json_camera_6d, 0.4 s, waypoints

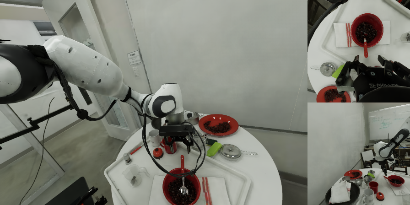R 134 246 581, 19 96 20, -93 11 35, 70. Camera 615, -25 -89 -39
{"arm": {"position": [0.134, 0.246, 0.581], "rotation": [-0.310, 0.254, -0.916, -0.931, 0.115, 0.347], "gripper": 0.070}}

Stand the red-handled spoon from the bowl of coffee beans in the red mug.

{"arm": {"position": [0.143, 0.294, 0.589], "rotation": [-0.310, 0.253, -0.916, -0.931, 0.115, 0.347], "gripper": 0.044}}
